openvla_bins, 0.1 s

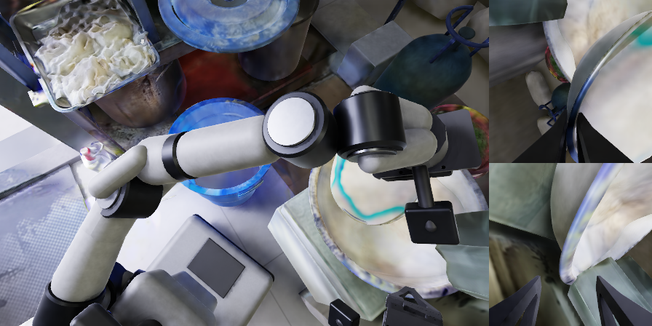R 278 242 419, 53 -18 83, 2 -98 -22, 48. L 260 -3 355, 65 19 74, -76 16 63, 8. Camera 1324, 0 -32 -95

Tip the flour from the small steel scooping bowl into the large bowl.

128 128 128 128 128 128 143 128 128 128 128 128 128 0
